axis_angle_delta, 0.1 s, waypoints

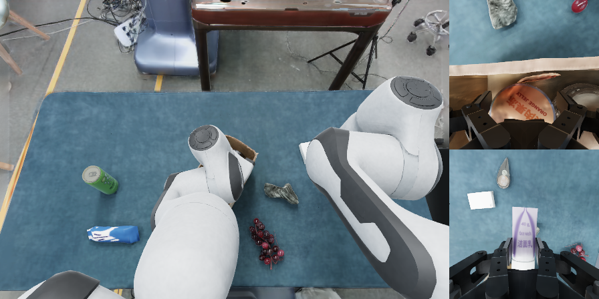R 469 -281 250, 0 0 -100, -99 -11 0, 30. L 494 -43 52, 2 -23 -97, -87 48 -13, 85. Camera 245 -16 875, 39 0 -92, 3 -100 1

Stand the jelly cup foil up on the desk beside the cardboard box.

right position: 0.0 0.0 0.0; rotation: -0.23 -0.36 -0.90 0.2; gripper: 0.0
left position: 1.4 1.4 -0.8; rotation: 0.19 -0.11 0.98 6.7; gripper: 8.5
